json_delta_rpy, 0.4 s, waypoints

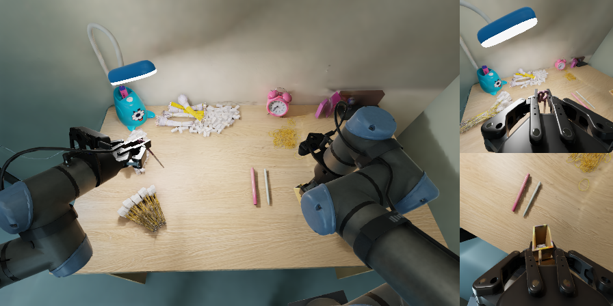R 328 -353 130, -2 10 -99, 33 -94 -10, 39. L 515 87 247, 68 -57 -46, -60 -79 11, 22. Camera 104 -62 775, 53 -12 -84, -20 -98 1

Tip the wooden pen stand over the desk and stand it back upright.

{"right": {"position": {"x": -60.5, "y": -40.9, "z": -12.2}, "rotation": {"roll": -7.3, "pitch": 2.8, "yaw": -9.8}, "grip": 0.00}, "left": {"position": {"x": -0.1, "y": 0.1, "z": 0.0}, "rotation": {"roll": 0.0, "pitch": 0.0, "yaw": -0.1}, "grip": 0.00}}
